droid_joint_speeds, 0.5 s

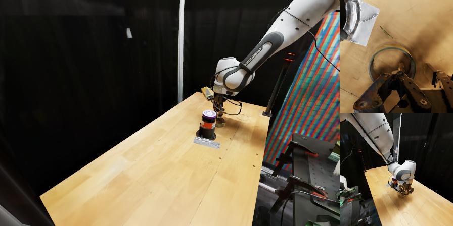R joints -13 35 5 -113 -8 149 137, 602 -85 25, 0 0 -100, 65 -76 0, 43. Camera 350 662 470, 56 -66 -49, -77 -64 0

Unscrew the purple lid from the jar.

[0.06, -0.47, 0.05, -0.08, 0.08, -0.38, 0.06, 0.01]
